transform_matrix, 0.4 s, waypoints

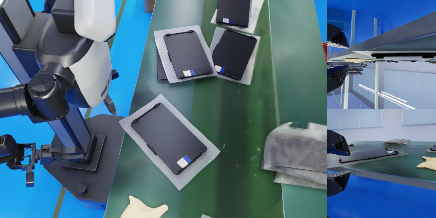R -15 -224 83, 89 29 -35, -33 -11 -94, 31. L 60 41 24, 68 -72 -10, 7 -7 99, 33. Camera 404 -660 1242, -7 52 -85, 99 14 0
right matrix: 0.315 -0.326 0.891 -0.015 -0.949 -0.112 0.294 -0.224 0.004 -0.939 -0.345 0.083; gripper: 0.031
left matrix: 0.728 0.070 0.682 0.060 0.686 -0.074 -0.724 0.041 0.000 0.995 -0.102 0.024; gripper: 0.033

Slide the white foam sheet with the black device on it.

right matrix: 0.315 -0.326 0.891 -0.015 -0.949 -0.112 0.295 -0.224 0.003 -0.939 -0.345 0.083; gripper: 0.030
left matrix: 0.712 0.015 0.702 0.070 0.702 -0.014 -0.712 0.027 0.000 1.000 -0.020 0.006; gripper: 0.034
